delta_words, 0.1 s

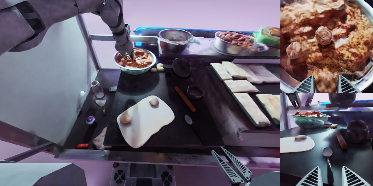R 352 524 90, -30 22 93, 95 0 31, 35. L -76 402 654, 11 90 42, 97 0 -24, 39. Base. Head 0 50. Camera 580, 0 77 64, 100 0 0

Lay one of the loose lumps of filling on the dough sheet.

R right 0 tipaway 0 open 1 L right 1 near 1 tipaway 0 close 4 B500500500
